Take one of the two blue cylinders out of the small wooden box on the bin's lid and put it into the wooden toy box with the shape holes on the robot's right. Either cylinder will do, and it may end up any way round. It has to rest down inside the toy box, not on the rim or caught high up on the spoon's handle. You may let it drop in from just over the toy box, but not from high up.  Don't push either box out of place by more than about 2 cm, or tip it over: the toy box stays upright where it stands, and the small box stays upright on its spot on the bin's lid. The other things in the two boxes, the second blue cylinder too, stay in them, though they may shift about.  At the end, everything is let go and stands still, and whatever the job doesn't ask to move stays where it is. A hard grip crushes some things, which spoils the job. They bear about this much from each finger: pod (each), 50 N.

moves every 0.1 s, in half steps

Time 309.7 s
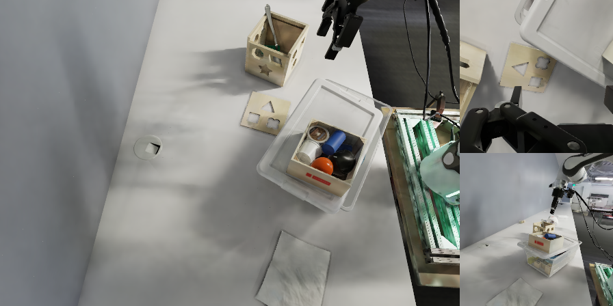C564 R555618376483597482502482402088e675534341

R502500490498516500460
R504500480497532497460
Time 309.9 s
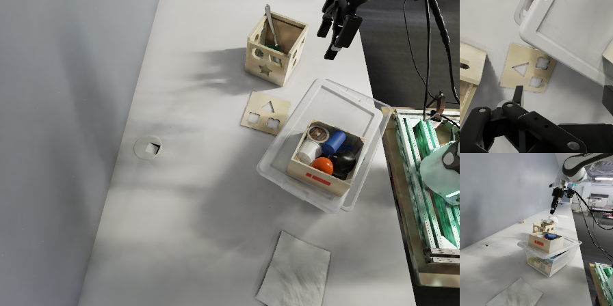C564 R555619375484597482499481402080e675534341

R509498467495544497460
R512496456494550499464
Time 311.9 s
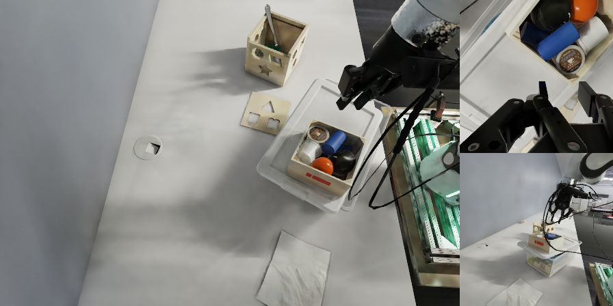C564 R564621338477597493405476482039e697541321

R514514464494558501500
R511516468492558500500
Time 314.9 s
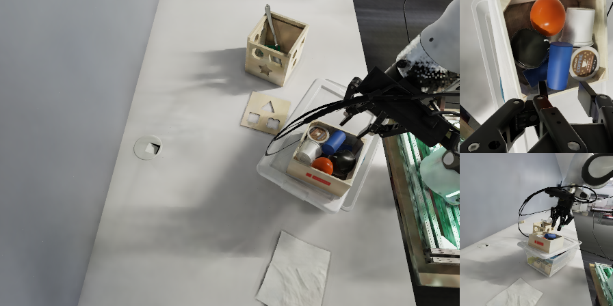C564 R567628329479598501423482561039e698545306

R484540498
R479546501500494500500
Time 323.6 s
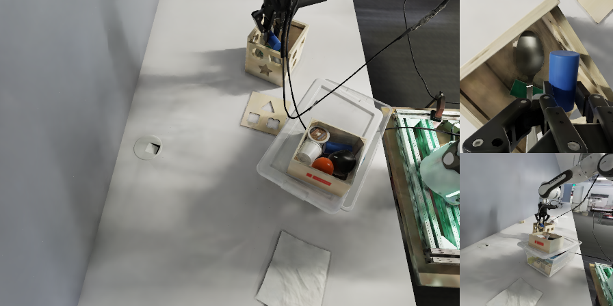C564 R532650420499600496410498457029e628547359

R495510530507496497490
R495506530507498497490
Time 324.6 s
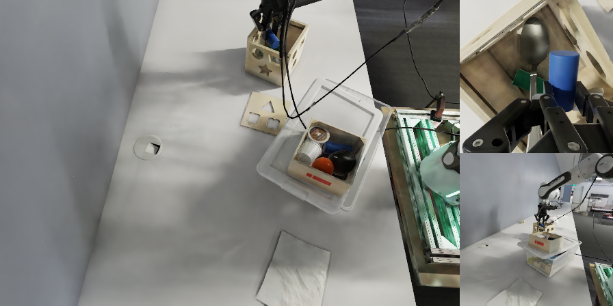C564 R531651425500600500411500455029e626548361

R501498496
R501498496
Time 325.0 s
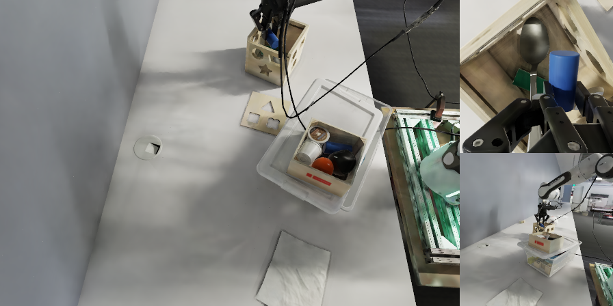C564 R531651425500600500410500456029e626548361

R501498496
R501498496
R501498496
R503498497500500500520
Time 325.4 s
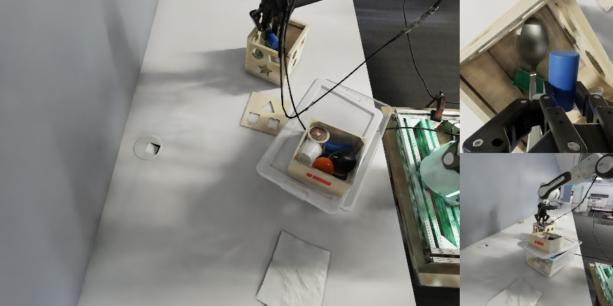C564 R531651424500600500410500456029e626548361

R503496497500500500520
R503478497500500500520
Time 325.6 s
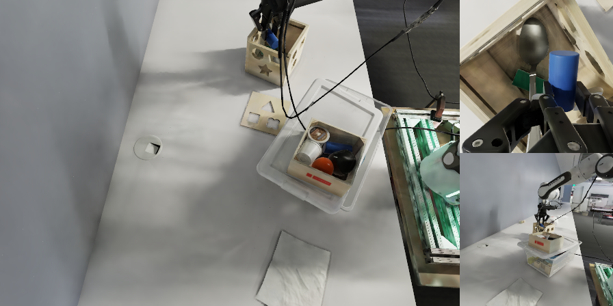C564 R531651424500600500410500456034e626548361

R503458497500500500519
R505424497500500500540
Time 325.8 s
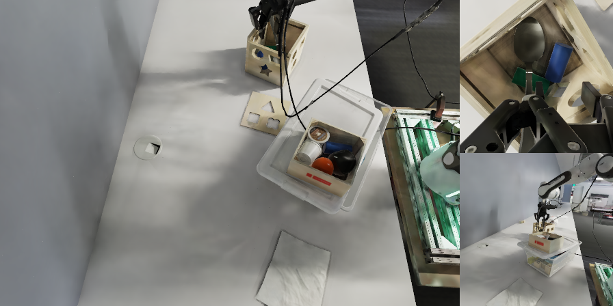C564 R530648425500600500410500456048e627548360

R507396495498500500540
R507392495498500500539
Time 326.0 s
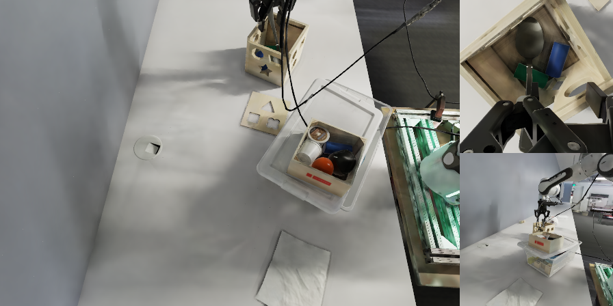C564 R530641425500600501410500456059e628546359

R507402495498500500533
R505440495498500500524
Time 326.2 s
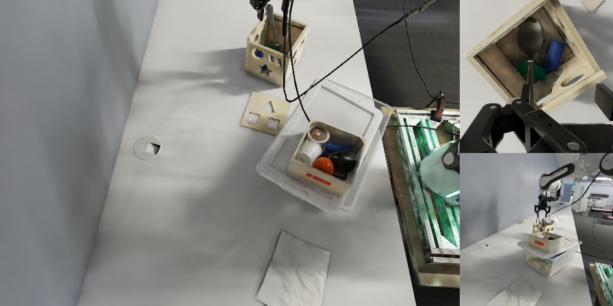C564 R531633425499600501410500456076e630545358

R505474497496500499516
R503498497497500497507
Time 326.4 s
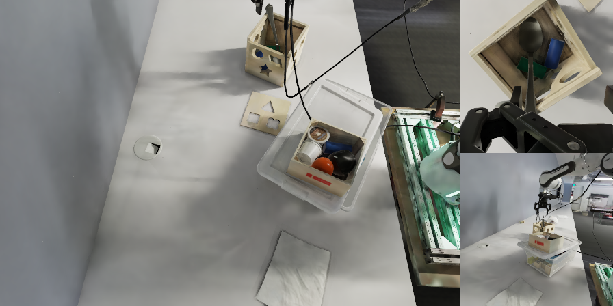C564 R531630424499600501410500456088e630545358

R503506497
R502506498
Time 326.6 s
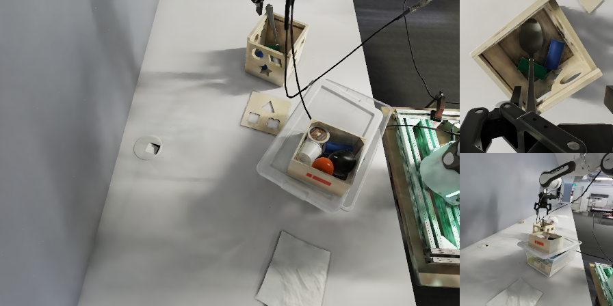C564 R531630424500600501410500456088e630545358

R500506498
R500504500
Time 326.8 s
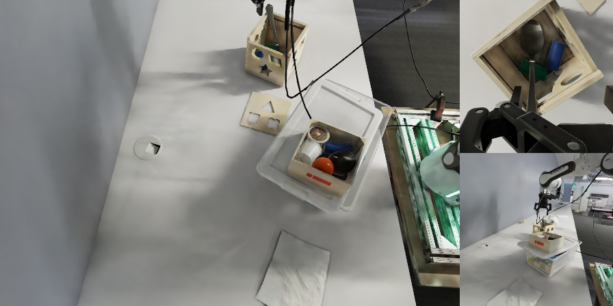C564 R531631424500600501410501456088e630545358

R498504502
hold
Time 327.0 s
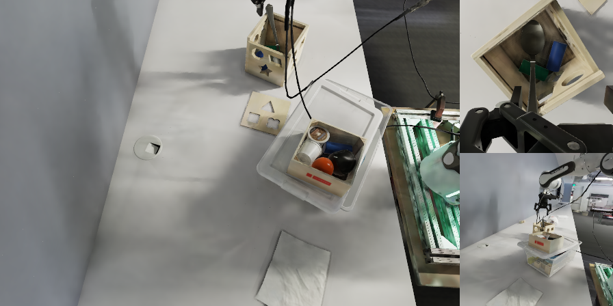C564 R531631424501600501410501456088e630545358

hold
hold
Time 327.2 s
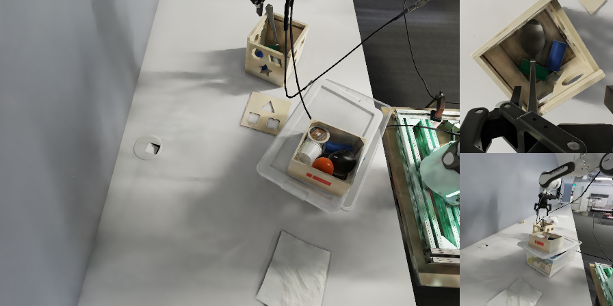C564 R531631424501600501410501456088e629545358

R498498498
R498498498
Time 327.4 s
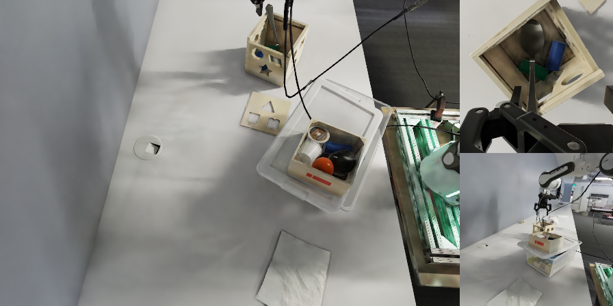C564 R531631424501600500410501456088e629545358

hold
hold
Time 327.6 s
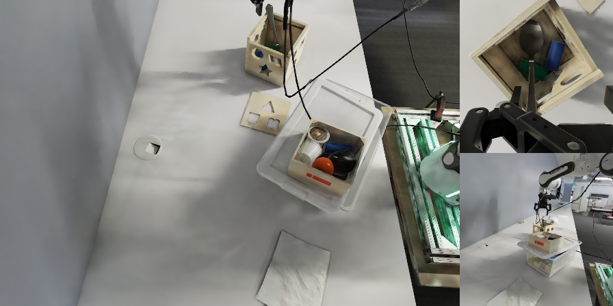C564 R531631424501600500410500457088e629545358

hold
hold
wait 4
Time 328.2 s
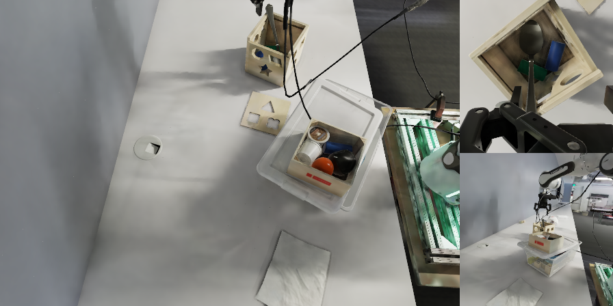C564 R531631424500600500410500456088e629545358

hold
hold
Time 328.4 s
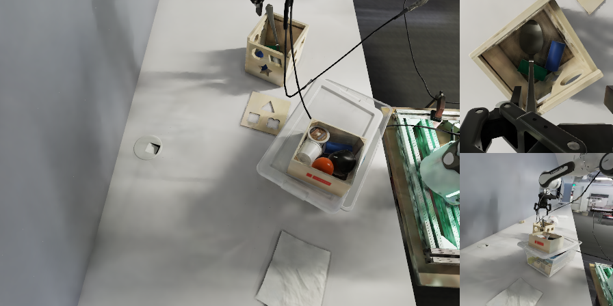C564 R531631424500600500410500456088e629545358

hold
hold
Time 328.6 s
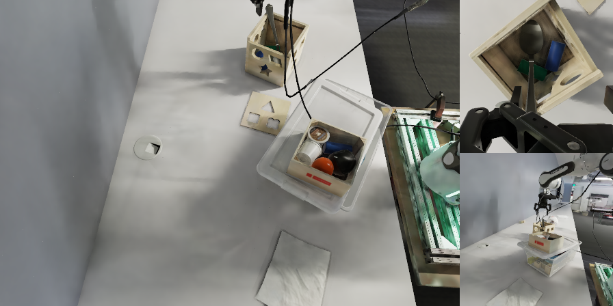C564 R531631424500600500410500456088e629545358

hold
hold
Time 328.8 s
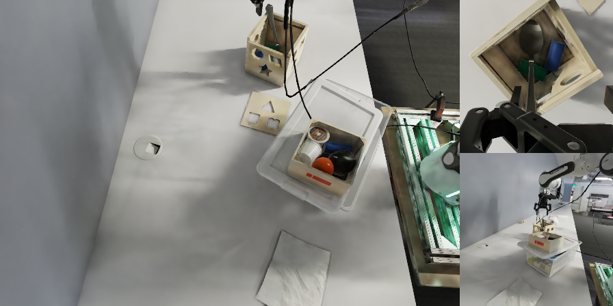C564 R531631424500600500410500456088e629545358

done
